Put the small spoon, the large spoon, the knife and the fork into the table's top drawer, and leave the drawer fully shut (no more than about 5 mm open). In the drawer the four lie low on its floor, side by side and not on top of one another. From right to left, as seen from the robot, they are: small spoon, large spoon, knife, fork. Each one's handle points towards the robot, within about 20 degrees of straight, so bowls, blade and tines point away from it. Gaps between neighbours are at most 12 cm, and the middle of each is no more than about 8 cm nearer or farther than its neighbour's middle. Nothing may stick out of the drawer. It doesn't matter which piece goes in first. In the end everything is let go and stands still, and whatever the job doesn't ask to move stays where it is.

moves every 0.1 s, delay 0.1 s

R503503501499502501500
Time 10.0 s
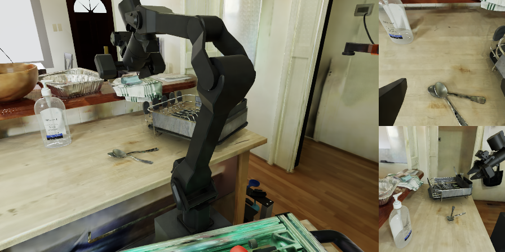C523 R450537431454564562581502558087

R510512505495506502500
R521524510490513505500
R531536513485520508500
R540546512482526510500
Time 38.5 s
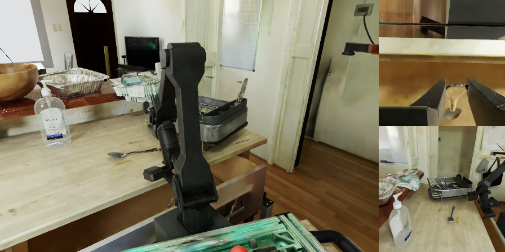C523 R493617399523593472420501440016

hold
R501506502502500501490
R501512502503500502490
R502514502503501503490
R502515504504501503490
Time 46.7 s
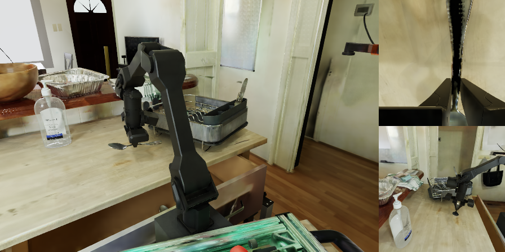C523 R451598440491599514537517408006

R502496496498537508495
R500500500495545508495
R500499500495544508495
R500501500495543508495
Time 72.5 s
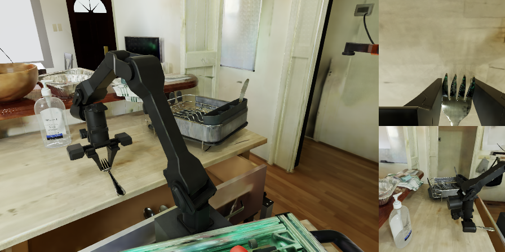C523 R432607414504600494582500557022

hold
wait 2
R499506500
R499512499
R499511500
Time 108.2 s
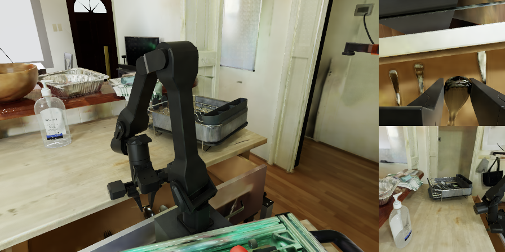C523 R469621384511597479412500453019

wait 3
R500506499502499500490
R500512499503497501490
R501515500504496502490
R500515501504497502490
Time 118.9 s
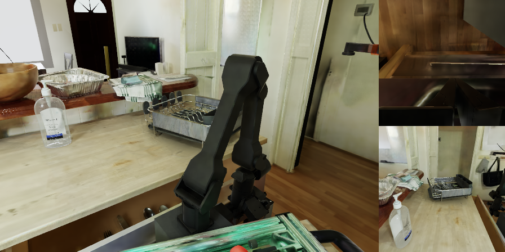C523 R536645396496600508418501443000

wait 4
R497501505501500501500
R494501510503500502500
R492500513503500502500
R490500513503500502500
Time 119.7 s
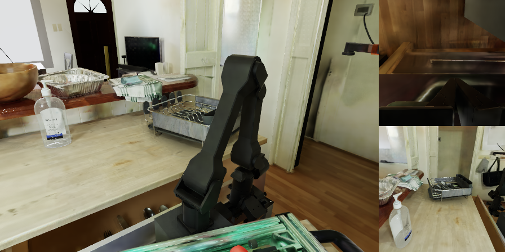C523 R534646400494599510418501443000

R491500513503500502500
R490500514504500503500
R492500513503500502500
R491500512503500502500
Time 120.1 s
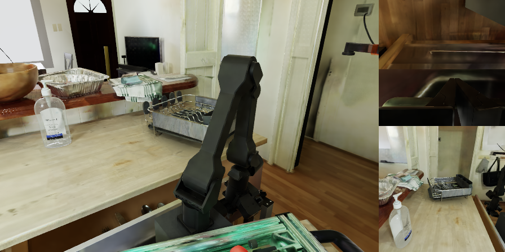C523 R531646404492599513418501443000

R491500512503500502500
R491500513504500503500
R491500514504500503500
R491500514504500503500
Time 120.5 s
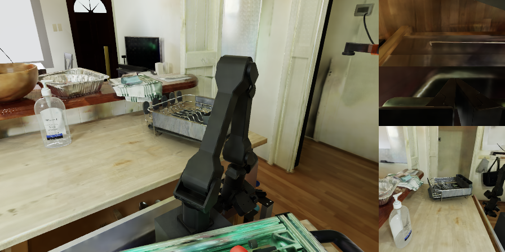C523 R527646409489598518418501443000

R490500514503500502500
R491500513503500502500
R491500513503500502500
R491500512504500503500
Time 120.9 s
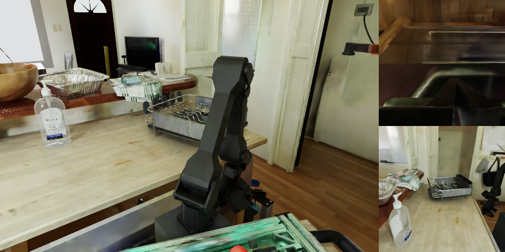C523 R524646414486597521418501443000

R491500513504500503500
R491500514504500503500
R490500514503499503500
R490499513504499503500
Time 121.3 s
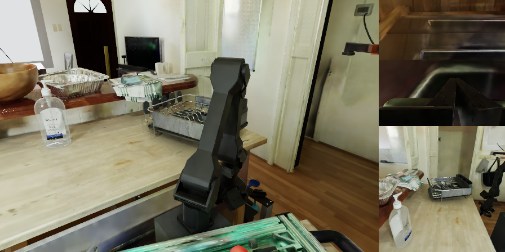C523 R520646419482595526418500443000

R492499513504500502500
R491500512503500502500
R491499514504500502500
R490499514504500503500
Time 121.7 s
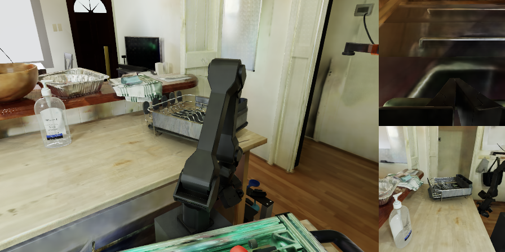C523 R517646424480593530418501443000

R491499514504500503500
R490500513504500503500
R490500514504500503500
R491500512504499503500
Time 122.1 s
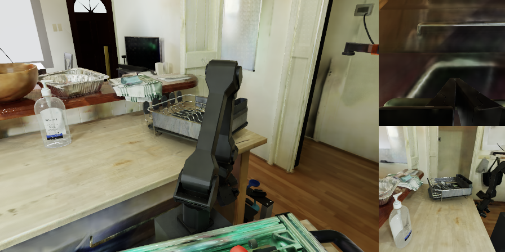C523 R513646428477591534418501443000

R493499510502500502500
R494499508
R502489496497500498500
R512480484494500495500
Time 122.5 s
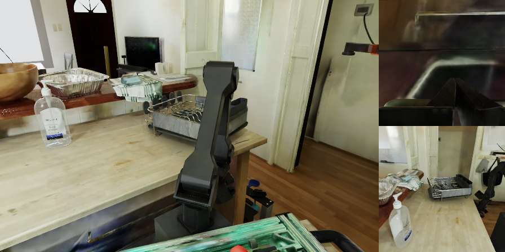C523 R512645430477591534418500443000

R518470475496500497540
R519464471498500499540
R516457474499500500540
R512453480500499500540
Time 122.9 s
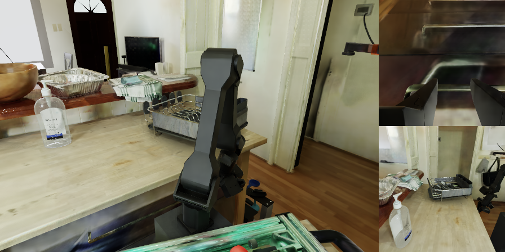C523 R519630421480593531418501443049

R506471489500499500538
R501490497500500500526
R499499501501500500505
R500500500
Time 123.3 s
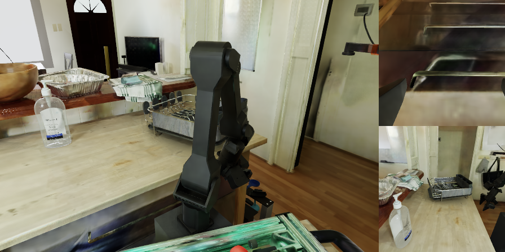C523 R521623418479593531418501443086

hold
hold
hold
hold
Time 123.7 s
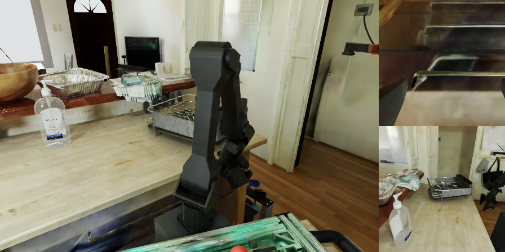C523 R521623418479593531418501443086

hold
hold
hold
hold
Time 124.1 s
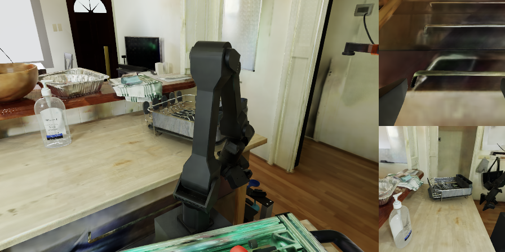C523 R521623418479593531418501443086

hold
hold
hold
hold
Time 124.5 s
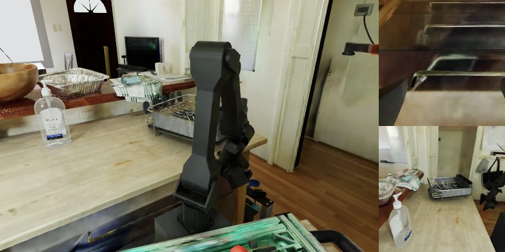C523 R521623418479593531418501443086

hold
hold
hold
hold
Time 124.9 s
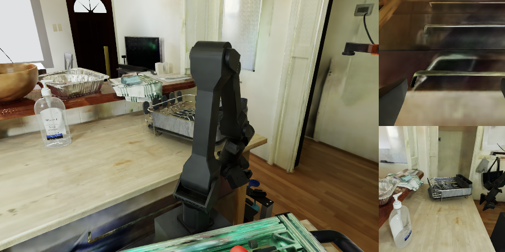C523 R521623418479593531418501443086

done
